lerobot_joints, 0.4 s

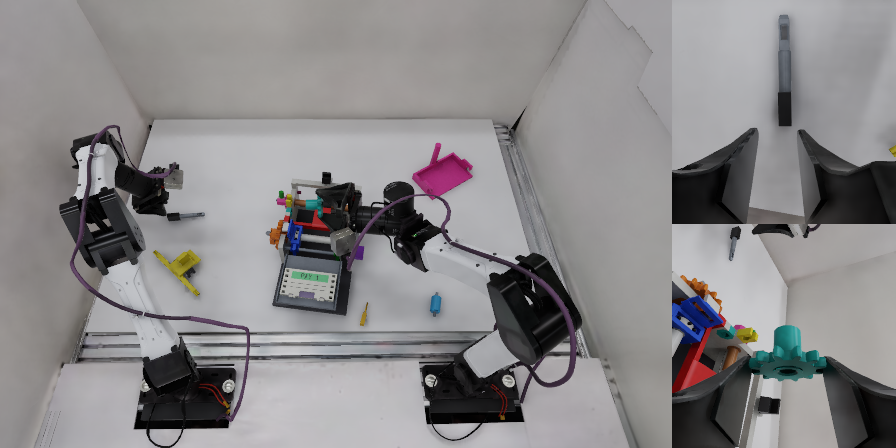R joints 31 87 47 29 -46 -78, 325 11 221, 21 97 -14, 37 6 93, 56. L joints 22 136 122 -81 31 107, 440 431 62, 13 -49 -86, -99 -15 -6, 34. Camera -170 -14 946, 53 -1 -85, -1 -100 0
{"right_j1.pos": 31.2, "right_j2.pos": 86.5, "right_j3.pos": 46.5, "right_j4.pos": 28.6, "right_j5.pos": -45.5, "right_j6.pos": -77.8, "right_grip.pos": 59, "left_j1.pos": 22.5, "left_j2.pos": 136.4, "left_j3.pos": 122.5, "left_j4.pos": -80.8, "left_j5.pos": 30.6, "left_j6.pos": 106.6, "left_grip.pos": 36}

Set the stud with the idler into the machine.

{"right_j1.pos": 31.2, "right_j2.pos": 86.5, "right_j3.pos": 46.5, "right_j4.pos": 28.6, "right_j5.pos": -45.5, "right_j6.pos": -77.8, "right_grip.pos": 16, "left_j1.pos": 23.3, "left_j2.pos": 137.7, "left_j3.pos": 123.0, "left_j4.pos": -82.5, "left_j5.pos": 30.6, "left_j6.pos": 107.1, "left_grip.pos": 36}
